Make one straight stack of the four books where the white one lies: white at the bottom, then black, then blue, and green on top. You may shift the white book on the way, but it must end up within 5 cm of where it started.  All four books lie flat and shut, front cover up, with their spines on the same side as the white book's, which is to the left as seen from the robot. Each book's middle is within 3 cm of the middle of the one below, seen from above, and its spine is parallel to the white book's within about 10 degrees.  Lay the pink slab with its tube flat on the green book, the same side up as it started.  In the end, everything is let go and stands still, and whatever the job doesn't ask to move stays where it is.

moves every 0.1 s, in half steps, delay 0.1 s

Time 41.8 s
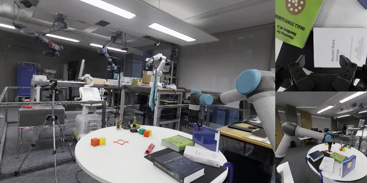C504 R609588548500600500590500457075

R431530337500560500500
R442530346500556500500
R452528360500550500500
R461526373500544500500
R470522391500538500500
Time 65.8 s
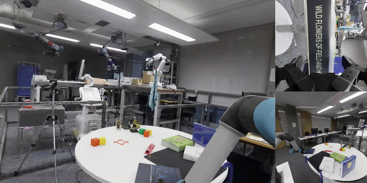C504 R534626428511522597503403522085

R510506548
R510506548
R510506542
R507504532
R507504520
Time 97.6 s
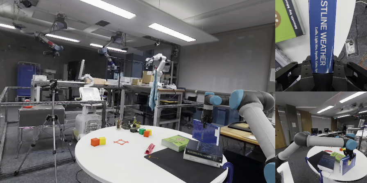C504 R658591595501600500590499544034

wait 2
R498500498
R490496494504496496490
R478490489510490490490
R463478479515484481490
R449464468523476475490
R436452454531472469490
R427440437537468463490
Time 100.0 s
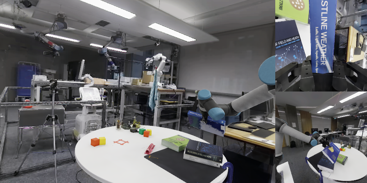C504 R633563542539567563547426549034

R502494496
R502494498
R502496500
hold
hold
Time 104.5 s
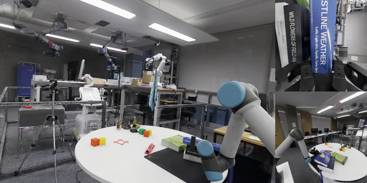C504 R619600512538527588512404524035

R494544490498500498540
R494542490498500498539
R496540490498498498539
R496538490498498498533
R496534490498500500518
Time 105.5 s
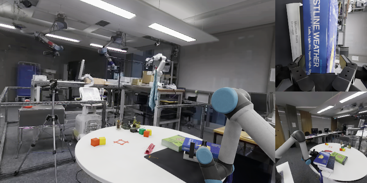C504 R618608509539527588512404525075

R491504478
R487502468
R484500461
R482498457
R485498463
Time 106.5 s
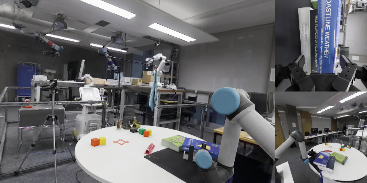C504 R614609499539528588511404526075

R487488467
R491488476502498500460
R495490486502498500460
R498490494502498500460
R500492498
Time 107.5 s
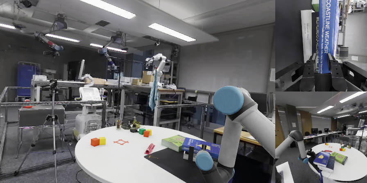C504 R612608495538527588511404525009

R500500500500500500492
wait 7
R502500506
R507500514
R509500520
R511502524
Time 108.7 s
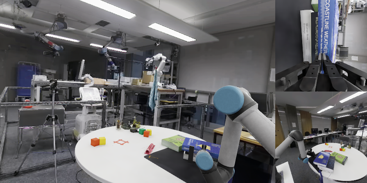C504 R612607496538527588511404525002

R511502526
R511502528
R513502528
R513502528
R513502528
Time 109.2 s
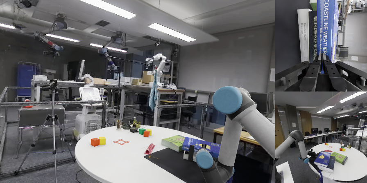C504 R613607499538527588511404525002

R513502528
R515504533
R518504539
R515504535
R517504537
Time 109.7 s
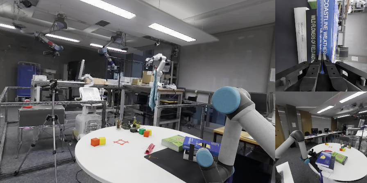C504 R615607504538527588511404525002

R520504539
R517504535
R517504537
R520504539
R517504535
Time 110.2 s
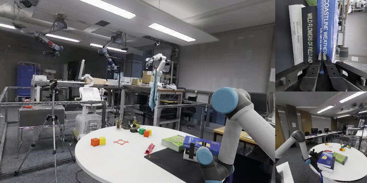C504 R618607509538527588511404525002

R513504528
R509504518
R506504512
R504504506
R498504494
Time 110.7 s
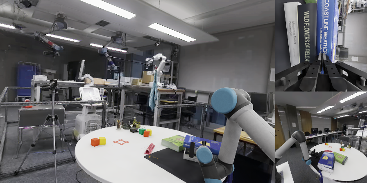C504 R619608512538527588511404525002

R493504482
R489504472
R491502474
R491490478500500500540
R493476482500500500540
R495464486500500500540
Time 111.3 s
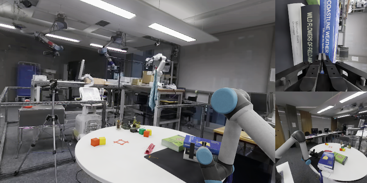C504 R618608509538527588511404525002

R496456488500500500540
R496450488500500500540
R496448488500500500540
R496446488500500500540
R496450490500500500540
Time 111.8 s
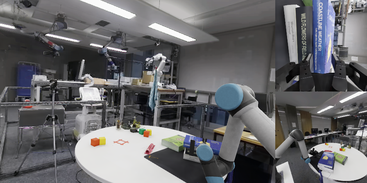C504 R617602507538528588511404525053

R496462492500500500532
R498474494500500500518
R498484496500500500505
R500490496
R500492496
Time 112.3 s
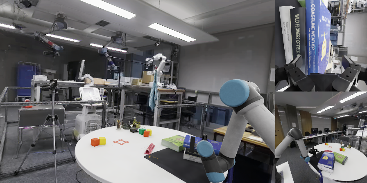C504 R617598507538528588510404526085

R500494498
R500494498
R500496498
hold
hold
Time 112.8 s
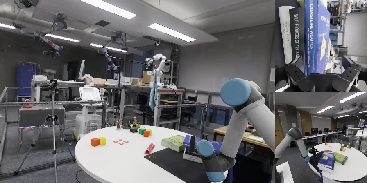C504 R617597506538528588511404526085

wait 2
R494500506500500504500
R479496517500500510500
R457492534499502520500
R434484553495502530500
R415474565494504538500
R403466570492506546500
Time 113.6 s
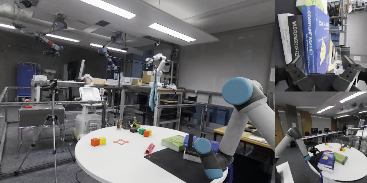C504 R613596509537531588517405526085

R399458568490508548500
R404456560490510548500
R418456549490510542500
R437464535491508532500
R459474522493506522500
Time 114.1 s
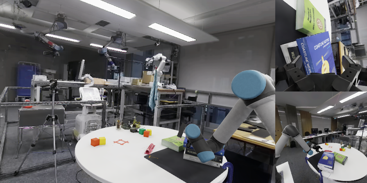C504 R598590519531544584542414530085

R476484513497504514500
R486490509498502508500
R492496504
R496498504
R496498502
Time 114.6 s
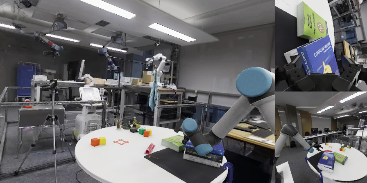C504 R595588521530547583547417530085

hold
R496500504
R492504512498502504500
R485512525496504510500
R476522539495508518500
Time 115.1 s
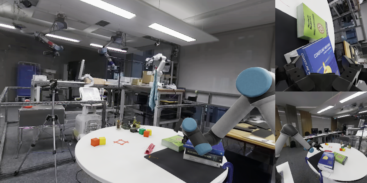C504 R594588522529548583548418530085

R466534555491512526500
R459544570487516533500
R451552582484520541500
R446558592482526547500
R444564600478532551500
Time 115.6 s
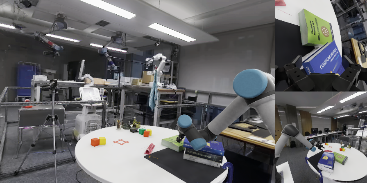C504 R588592531526557578563429530085

R444568606476538557500
R446568608472546559500
R448568606470552561500
R454566602468558563500
R458564596466564563500
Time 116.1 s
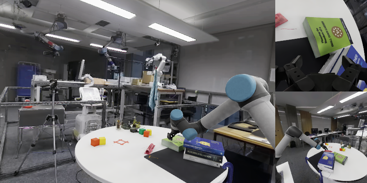C504 R578601547522573564587456521085

R466560589464570561500
R471554581462576560500
R477546573460580556500
R482540563460584554500
R488532553460584548500
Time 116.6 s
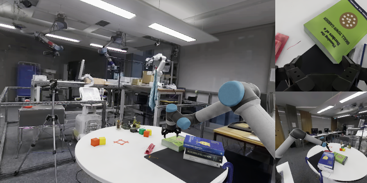C504 R573607559515589542599488491085

R494524542460584544500
R497518534459584538500
R501512526461580534500
R503508520463576529500
R505504516465570523500
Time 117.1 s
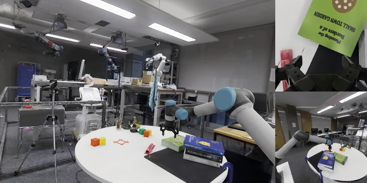C504 R571609565508598520589502455085

R506502512469562519500
R506502508473554515500
R506502504478544511500
R506504502482532507500
R506508502488520504500
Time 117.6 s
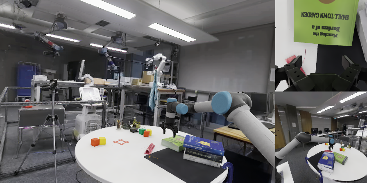C504 R571607566501600503569501428085

R506510502492512502500
R506512502496506500500
R506514502
R506514502
R504514502
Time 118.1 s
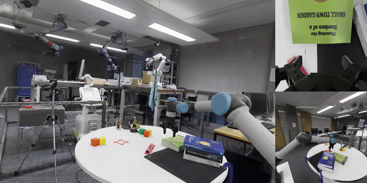C504 R571607566500600500565500424085

R504510502
R502506500
hold
hold
hold
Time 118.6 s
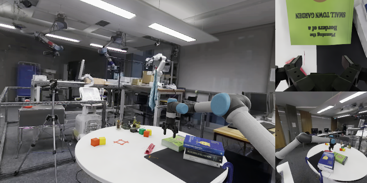C504 R572609567501600500565499424085

hold
R500510500
R500522500
R500532500
R500542498
R500548498
R500550498
R500552498
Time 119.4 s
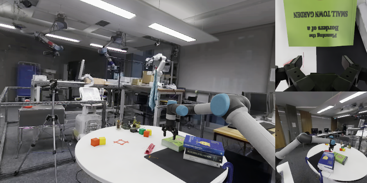C504 R572614567500600500565500424085

R500550500
R500550500
R500550500
R500552500
R500552500
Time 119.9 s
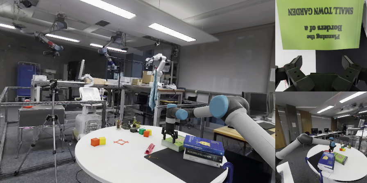C504 R572620567500600500565500424085

R500552500
R502552500
R502552500
R502542500
R506532504
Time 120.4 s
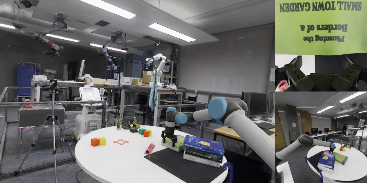C504 R572628567500600500565500424085

R510520508
R512512512
R515508515
R517504525500504500500
R519502533500508500500
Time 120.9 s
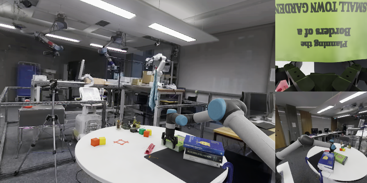C504 R573631568500600500565500424085

R517502529500508500500
R521500533500510500500
R523500537500510500500
R526500541500510500500
R528500543500512500500
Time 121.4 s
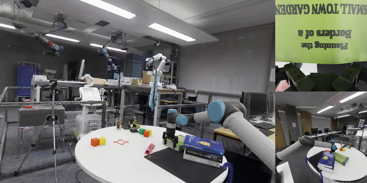C504 R575631572500600500563500422085

R530500545500512500500
R530500545500514500500
R532500545500514500500
R530500543500512500500
R530500541500512500500
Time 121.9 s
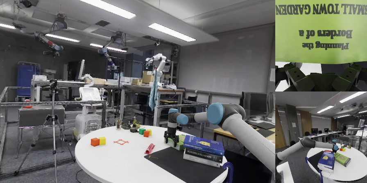C504 R579631579500600500557500418085

R532500541500512500500
R534500541500512500500
R536500541500512500500
R536500543500512500500
R536500543500512500500
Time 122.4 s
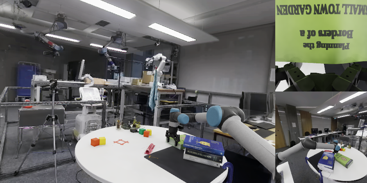C504 R584631585500600500553500415085

R538500543500512500500
R534500539500510500500
R535500537500510500500
R537500537500510500500
R539502536500510500500
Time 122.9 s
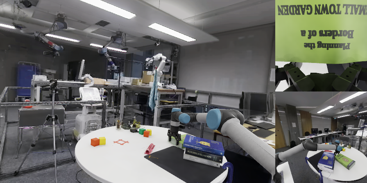C504 R588631590500600500549500413085

R541502536500510500500
R541502536502510500500
R543500536502510500500
R543500536502510500500
R539500532502510500500
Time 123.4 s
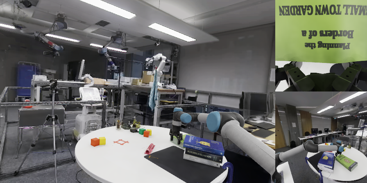C504 R593631595500600501544501410085

R541500532502510502500
R541500530504510502500
R543500530504510502500
R545502532504510502500
R545502532506510502500
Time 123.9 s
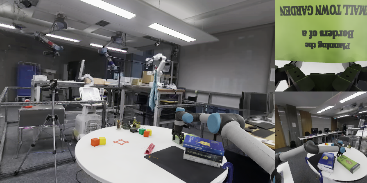C504 R599631600499600502540503408085

R545502532506508502500
R547502532506508502500
R543502528506508502500
R545502528504508502500
R545502526504508502500
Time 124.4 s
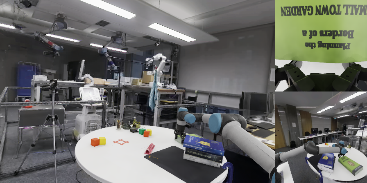C504 R604631604498600506537506407085

R547502526504508502500
R549502526504508502500
R549502528504508502500
R549502526504508502500
R549502526504508502500
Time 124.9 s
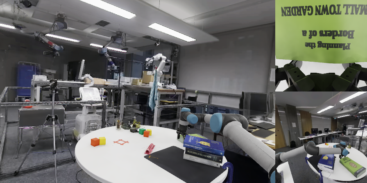C504 R611631608497600508533508406085

R545502524504508502500
R547502524504506502500
R547502522504506500500
R549502522504506500500
R551504522504506500500
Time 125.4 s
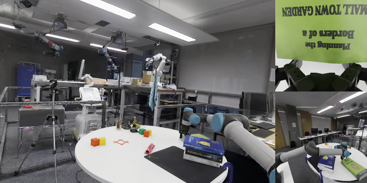C504 R616630611497599510531511405085

R553504522504506500500
R553504522504506500500
R553504522502506500500
R549502518502506500500
R547502516
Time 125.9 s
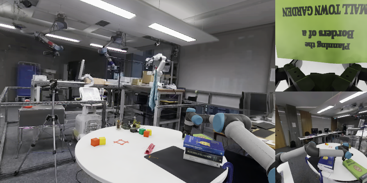C504 R623631614497599512528513405085

R543502514
R532502511
R524502507
R516502505
R512502504
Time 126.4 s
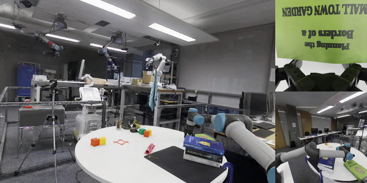C504 R627631616497599513527513405085

R502492500
R494484498
R488474496502500502500
R482464495
R476458495
R480452497
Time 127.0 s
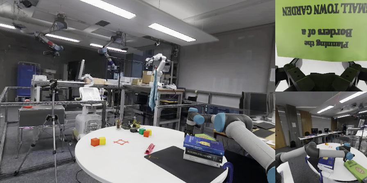C504 R627629615497599513526513404085

R484446499504500502500
R488442498
R490438498
R492438500504500502500
R494442500
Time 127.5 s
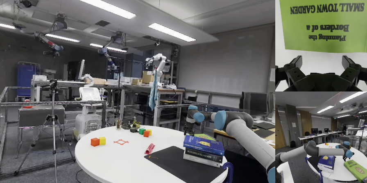C504 R625623615496599514526514405085

R494442500504500502500
R494440500
R494438500506500502500
R494438500
R494436500
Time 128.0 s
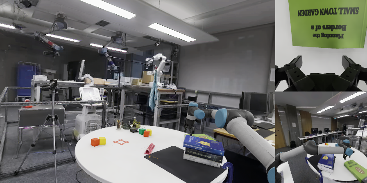C504 R625616615496599516526516405085

R494440500
R496452500
R496464500
R494472500
R494478500
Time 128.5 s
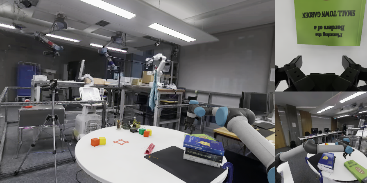C504 R625611615496599516526517405085

R494480500
R494480500
R496482500
R496488500
R498492500
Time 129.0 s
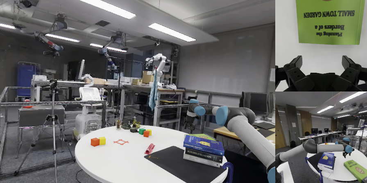C504 R625609615496598517526518405085

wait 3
R500504500
R500504500
R500504500
R500504500
R502504500
R502506500
R502506500
R506506500500504502500
R518508499498510506500
R536508499494522512500
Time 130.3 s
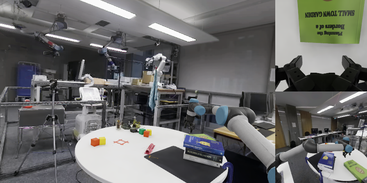C504 R625608615495598517525518405085

R560506500489538520500
R586504499485554529500
R610500496480570539500
R632498493474584545500
R650492488468596551500
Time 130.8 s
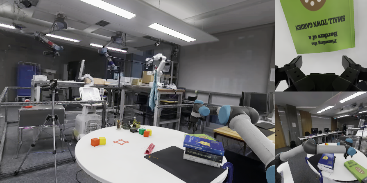C504 R636610615486598513499513401085

R663486484462606558500
R673478481458614562500
R681470479453620566500
R687462477449624568500
R691454474445626570500
